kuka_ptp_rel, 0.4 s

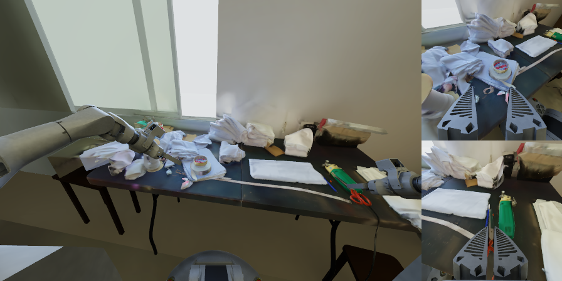R joints -86 -51 27 -78 15 -48 46, 303 -636 72, 71 5 -71, 6 -100 0, 14. L joints 30 62 54 -93 -56 51 -26, 422 218 140, 50 -44 -74, -66 -75 0, 97. Base. Camera -238 25 592, 89 0 -46, 0 -100 0

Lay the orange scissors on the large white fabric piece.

R: PTP_REL {A1 2.71, A2 1.43, A3 -2.68, A4 -4.09, A5 0.30, A6 -4.98, A7 -3.05}
R: GRIP(8.4)
L: GRIP(98.4)
